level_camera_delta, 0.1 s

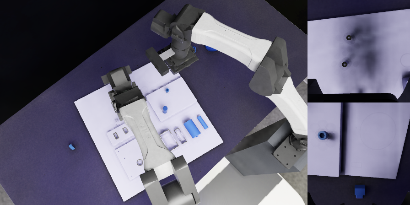R 110 822 417, -5 100 -5, -57 1 82, 45. L -77 860 231, -13 94 30, 91 0 41, 42. Camera 880, 0 95 30, 100 0 0

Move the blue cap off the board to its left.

R498499501501500501499 L499496500500500500499
